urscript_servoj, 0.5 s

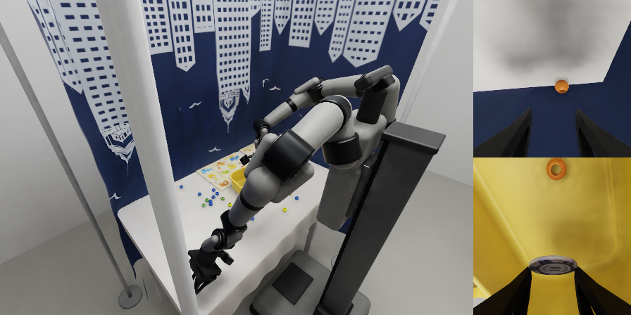R joints -78 9 -97 -74 83 60 -7, 374 -30 73, -12 -3 -99, 86 -50 -9, 39. L joints -65 91 -112 -100 -31 27 -33, 167 559 65, 3 55 -83, -99 14 6, 40. Camera -187 735 772, 59 -60 -55, -72 -70 0
servoj([-1.3558, 0.1544, -1.6950, -1.2954, 1.4483, 1.0512, -0.1269]) # right
rq_move(144) # right
servoj([-1.1364, 1.5874, -1.9581, -1.7444, -0.5399, 0.4644, -0.5698]) # left
rq_move(142) # left

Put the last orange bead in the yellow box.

servoj([-1.3088, 0.1376, -1.7106, -1.2579, 1.4116, 1.0250, -0.1326]) # right
rq_move(174) # right
servoj([-1.0405, 1.5512, -1.9210, -1.6782, -0.4422, 0.5205, -0.4630]) # left
rq_move(140) # left
